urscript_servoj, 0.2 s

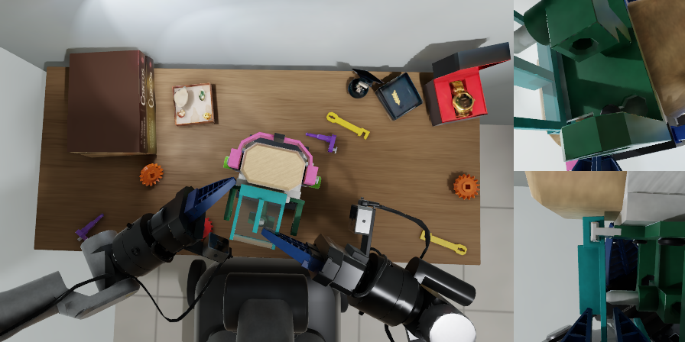R joints 29 -23 10 -137 -101 48 -89, 228 4 303, 45 89 4, 9 0 -100, 14. L joints -20 68 -72 -114 -132 52 42, 307 71 293, 53 -80 26, 54 8 -84, 0. Camera 292 5 858, 6 4 -100, 1 -100 -4
servoj([0.4989, -0.3934, 0.1804, -2.3951, -1.7683, 0.8430, -1.5514]) # right
rq_move(219) # right
servoj([-0.3521, 1.1795, -1.2522, -1.9971, -2.2964, 0.9147, 0.7248]) # left
rq_move(255) # left

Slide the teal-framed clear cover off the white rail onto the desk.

servoj([0.5205, -0.4056, 0.1544, -2.3974, -1.7973, 0.8568, -1.5637]) # right
rq_move(218) # right
servoj([-0.3519, 1.1917, -1.2497, -1.9907, -2.2977, 0.9293, 0.7152]) # left
